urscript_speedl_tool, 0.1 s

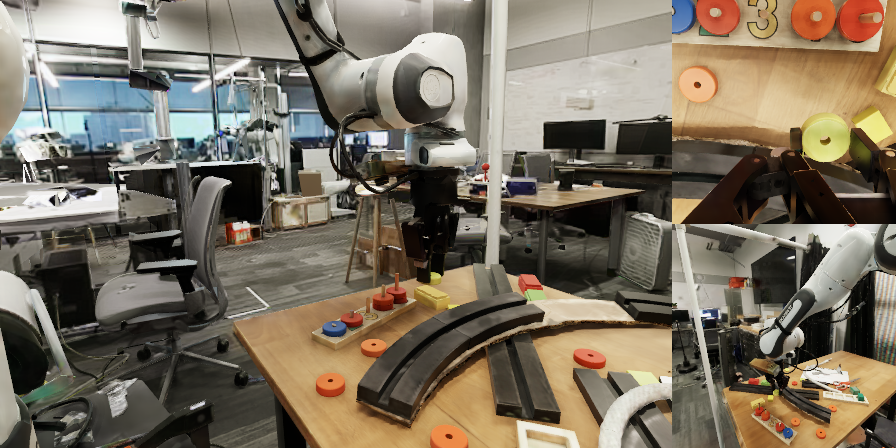R 144 212 615, -2 100 0, 66 2 75, 36. Camera 305, -1 21 98, 100 2 0

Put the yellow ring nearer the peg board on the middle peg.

speedl(in_tool([0.061, -0.010, -0.001, 0.01, -0.01, -1.03]), a=5)
rq_move(254)
